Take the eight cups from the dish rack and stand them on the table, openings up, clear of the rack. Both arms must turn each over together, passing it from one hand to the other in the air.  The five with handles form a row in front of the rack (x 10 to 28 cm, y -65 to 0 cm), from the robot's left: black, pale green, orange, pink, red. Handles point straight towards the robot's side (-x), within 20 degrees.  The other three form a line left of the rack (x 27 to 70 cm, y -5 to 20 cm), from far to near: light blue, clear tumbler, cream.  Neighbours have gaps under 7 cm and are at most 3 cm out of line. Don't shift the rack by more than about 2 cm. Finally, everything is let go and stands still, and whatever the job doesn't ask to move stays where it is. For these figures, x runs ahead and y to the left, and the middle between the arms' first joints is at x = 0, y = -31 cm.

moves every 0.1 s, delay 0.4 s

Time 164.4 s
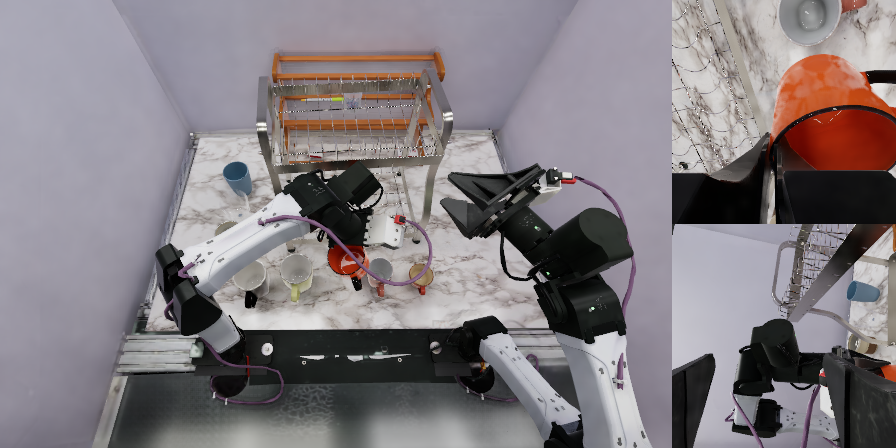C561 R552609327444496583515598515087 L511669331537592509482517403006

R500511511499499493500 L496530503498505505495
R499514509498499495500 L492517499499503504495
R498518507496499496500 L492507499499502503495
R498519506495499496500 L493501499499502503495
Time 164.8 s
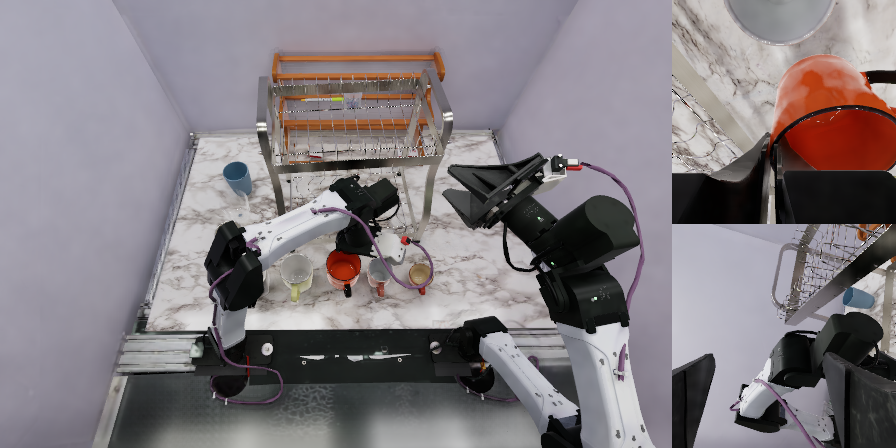C561 R552605330443494582521595521087 L512689332516599495470501405006

R499521507494499496500 L493498499499502503495
R499522507493499497500 L493498499499502503495
R498522507493499497500 L492498499499502503495
R499522507493499497500 L492498499499502503495
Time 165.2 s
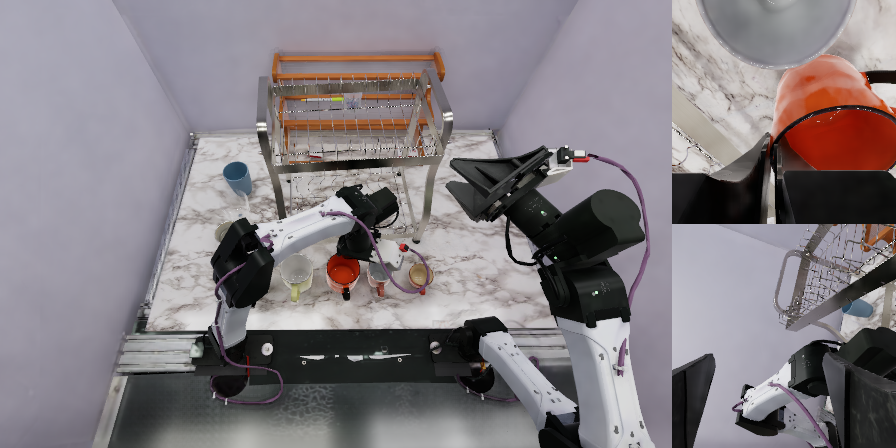C561 R552603330443492581522594525087 L511694332516599495469500405006

R499522507493499497500 L493498499499502503495
R499521506493499498500 L494498499
R499519504493499498500 L494498499
R499514502494499499500 L496498500
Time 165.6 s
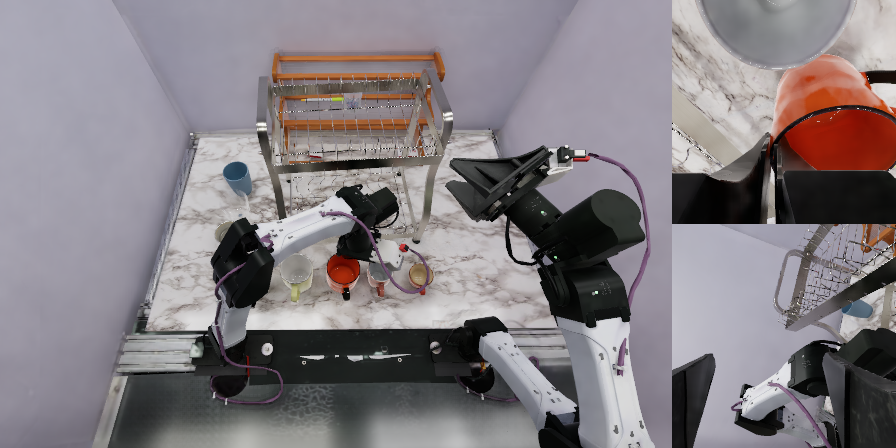C561 R552604331442492581523594526087 L512694332516599495468500405006

R500507500497500500500 L498498501
R500503500 L501498501
L502498501
L503498501
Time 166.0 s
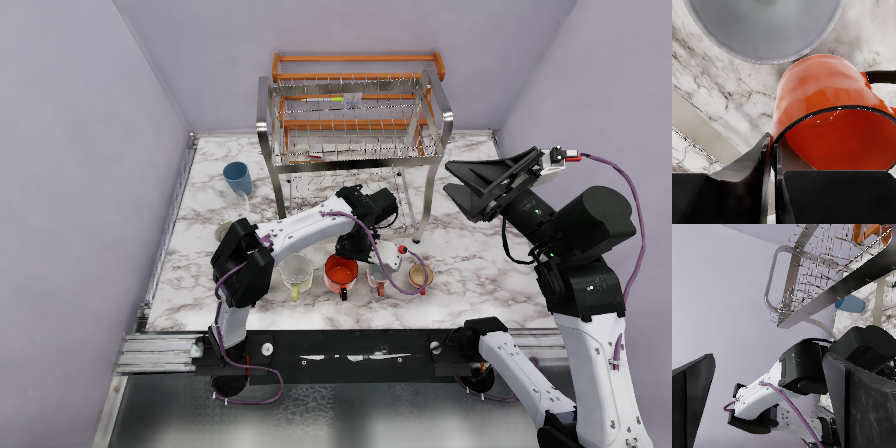C561 R552608332441497581525595521087 L510694332513599494466499406006

R500497500 L503499501
R500497499 L502499500
R500497499
R500497500
